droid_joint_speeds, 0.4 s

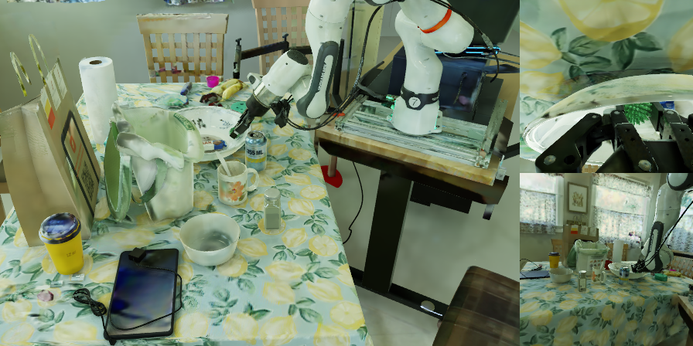R joints -25 41 -28 -135 -1 206 29, 336 -510 48, 18 -56 -81, 94 35 -3, 31. Camera 1551 262 830, -73 -41 -55, -49 87 1

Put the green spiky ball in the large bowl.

[-0.02, 0.07, 0.02, 0.05, 0.01, 0.01, 0.02, 0.94]
